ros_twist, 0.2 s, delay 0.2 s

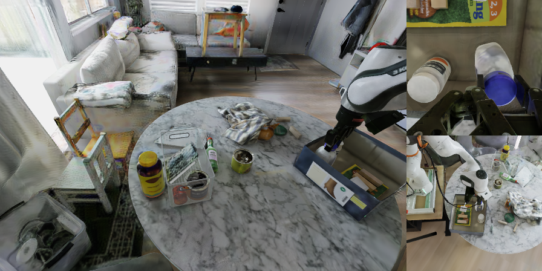R 478 -244 136, -2 -2 -100, 16 99 -2, 40. Camera 369 472 601, 59 -50 -63, -62 -78 5

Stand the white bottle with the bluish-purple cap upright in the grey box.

twist: {linear: {x: 0.000, y: 0.000, z: 0.000}, angular: {x: 0.00, y: 0.00, z: 0.00}}
gripper: {position: 0.000}
